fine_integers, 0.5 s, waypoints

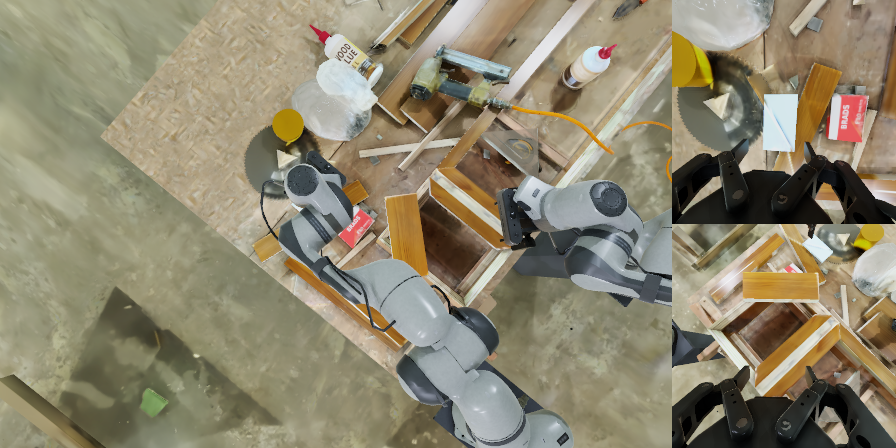R 330 -105 246, 19 21 -96, 73 -69 0, 88. L 755 147 92, 1 0 -100, -100 2 -1, 88. Camera 583 227 1494, 5 -5 -100, -77 -64 0
33016,-10473,24621,-27575,-11848,-3940,8784,75543,14696,9195,-21939,22376,-149,8778

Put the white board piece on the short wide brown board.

32997,-10624,24582,-27631,-11933,-3891,8794,75215,15114,9236,-21983,22406,-30,8820
